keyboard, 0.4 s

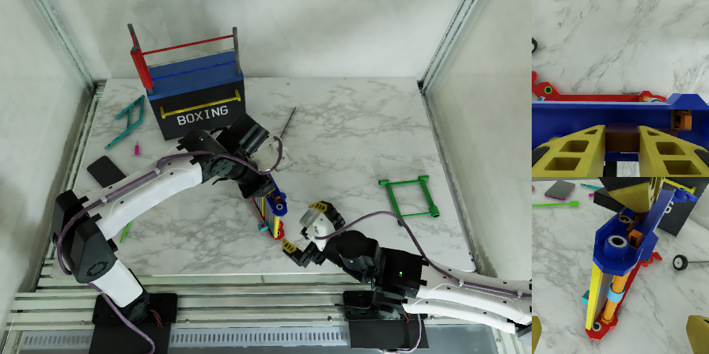R 84 778 321, -66 36 66, 63 -22 75, 92. L 3 746 416, 46 86 21, 42 0 -91, 19. Camera 946, 0 87 50, 100 -1 0

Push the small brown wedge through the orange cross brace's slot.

L> x19
